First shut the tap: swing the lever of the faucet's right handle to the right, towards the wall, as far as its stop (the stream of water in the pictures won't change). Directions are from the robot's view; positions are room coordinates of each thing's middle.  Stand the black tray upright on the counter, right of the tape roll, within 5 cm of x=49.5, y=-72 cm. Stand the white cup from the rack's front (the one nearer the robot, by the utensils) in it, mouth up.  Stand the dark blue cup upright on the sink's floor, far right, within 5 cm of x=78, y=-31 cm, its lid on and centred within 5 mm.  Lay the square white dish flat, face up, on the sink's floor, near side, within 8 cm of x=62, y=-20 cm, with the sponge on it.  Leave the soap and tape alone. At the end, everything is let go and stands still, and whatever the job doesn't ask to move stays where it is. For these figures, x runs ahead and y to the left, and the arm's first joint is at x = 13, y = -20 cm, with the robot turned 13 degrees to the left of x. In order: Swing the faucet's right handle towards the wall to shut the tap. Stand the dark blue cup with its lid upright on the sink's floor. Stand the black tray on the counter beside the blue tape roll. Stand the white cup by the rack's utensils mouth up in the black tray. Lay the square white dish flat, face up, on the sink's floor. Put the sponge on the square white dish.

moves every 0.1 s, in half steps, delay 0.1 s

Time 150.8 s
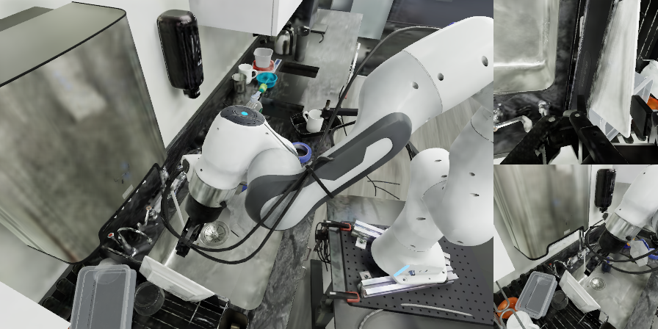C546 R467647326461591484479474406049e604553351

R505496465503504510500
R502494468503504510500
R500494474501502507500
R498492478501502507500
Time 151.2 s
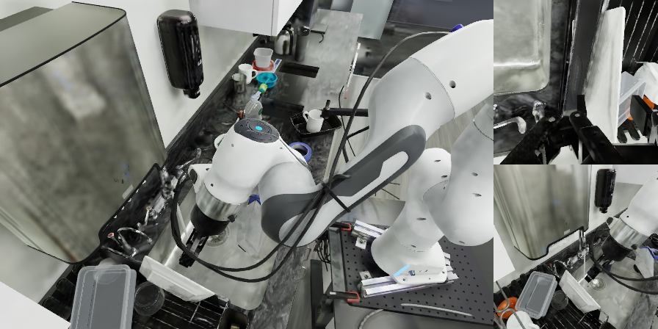C546 R469648321458590485478474406049e606553350

R496492479501502507500
R495492481501504507500
R496492479501504507500
R494492483500502506500
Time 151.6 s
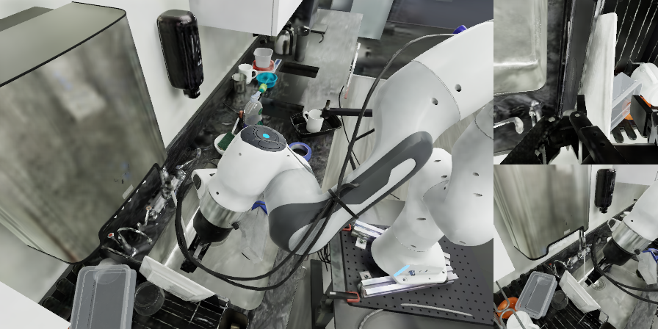C546 R470648318456589486478475406049e607553350

R492492488
R490492492
R489492496
R489490496
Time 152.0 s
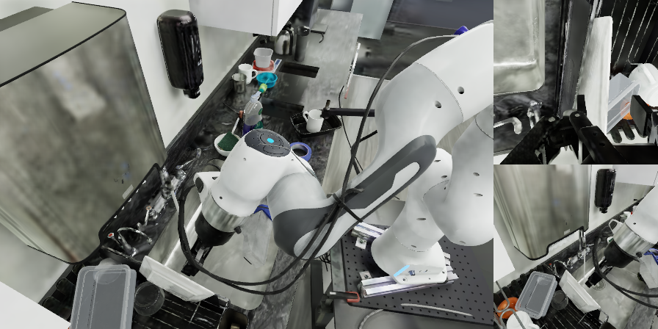C546 R471648317455588486478474406049e607553350

R491492496
R493494497
R494496500
R495498502
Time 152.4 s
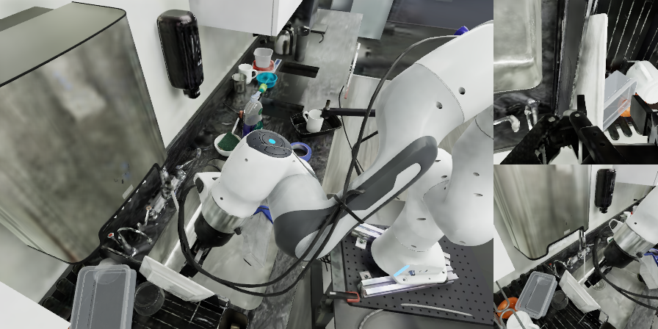C546 R470647316454588486478474406049e607553350

R494498504
R495498502
R496498500
hold
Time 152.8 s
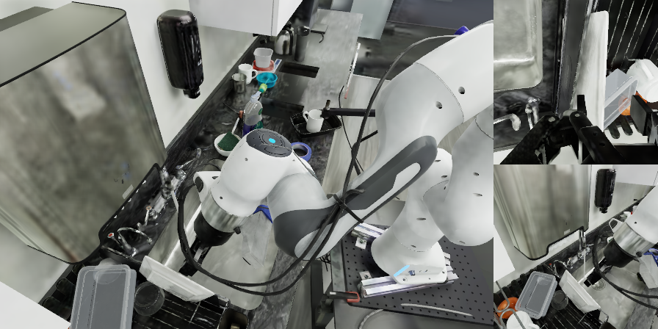C546 R470647317454588486478474406049e607553350

hold
hold
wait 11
R493520497502500501500
R483538493503500503500
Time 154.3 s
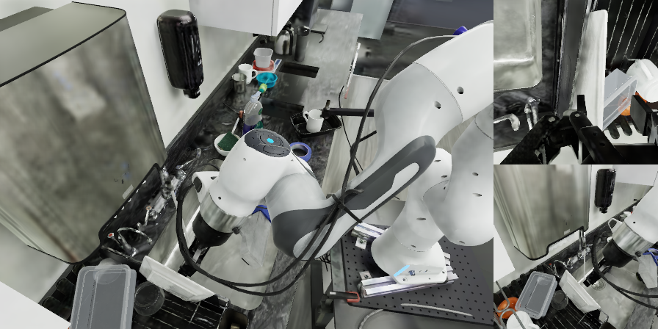C546 R469647317454588486478474406049e606553350

R474554490
R468556487
R467552487
R474532490
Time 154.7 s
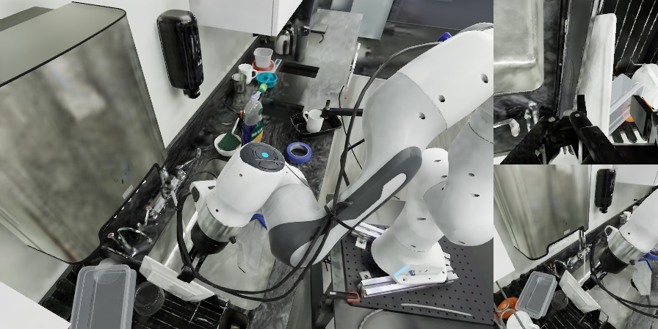C546 R467655316455588488478476405049e601554349

R476524490
R480518492498500506500
R481516493500500506500
R481516493
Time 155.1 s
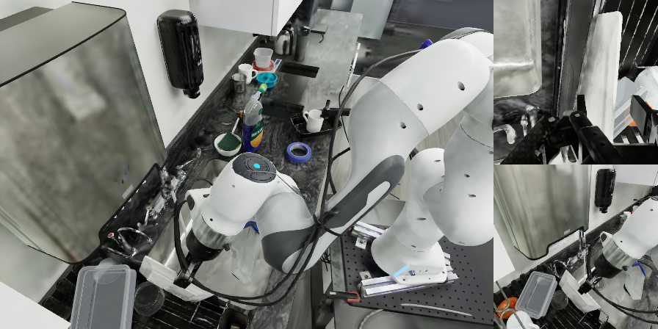C546 R465659315454588488478476405049e597556349

R485510494
R485510494
R485510494
R485514494
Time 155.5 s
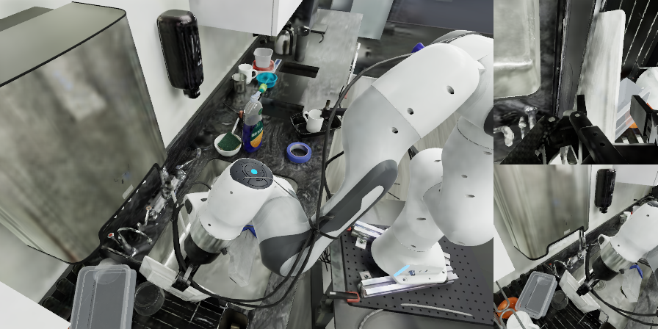C546 R463661315454588488478476405049e594557349

R487512495
R489508496
R491502496
R492498499
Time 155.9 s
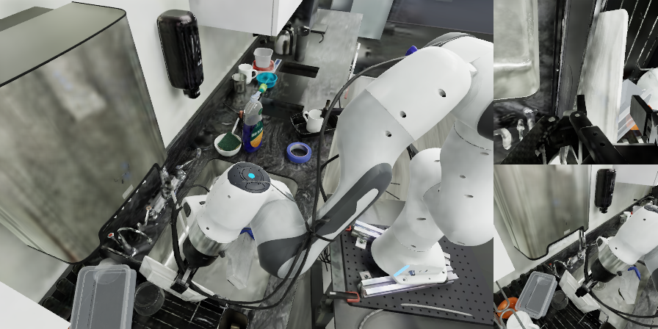C546 R462663314454588488478476405049e593557349

R494496500
R496498499499500504460
R498500499499500502460
R501502498499498502460
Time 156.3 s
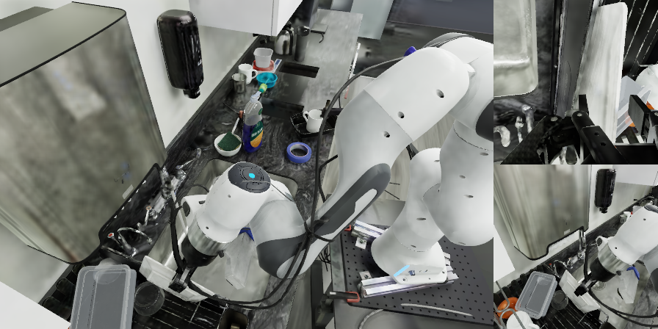C546 R461662314453587488479475406036e592557349

R503502499500498500464
R504502500500500500473
R504502501500500500482
R504500501500500500492
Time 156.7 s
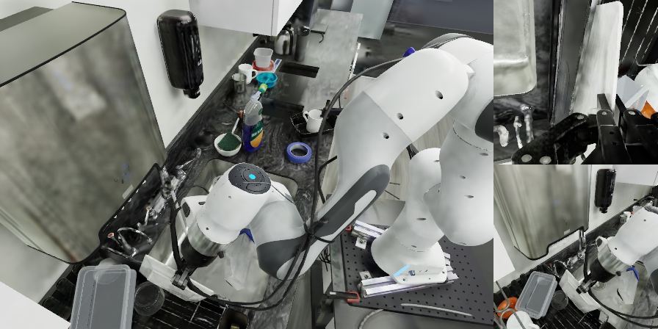C546 R461662314452587487479475406007e592558349

R505500504500500500493
R505500504500500500493
R505500504500500500493
R505500504
R505500504
R505500504
R506500502
R504500501
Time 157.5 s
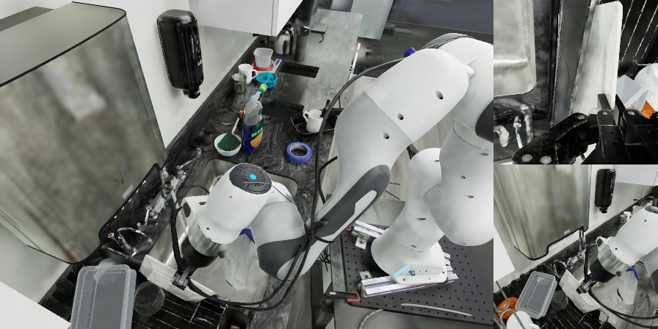C546 R461662314452587487479474406008e592557349

R504500501
R504500501
R504500501
R504500501
R504500501
R504500501
R504500501
R504500501
R504500501
R511464500
R519426497
R526380493
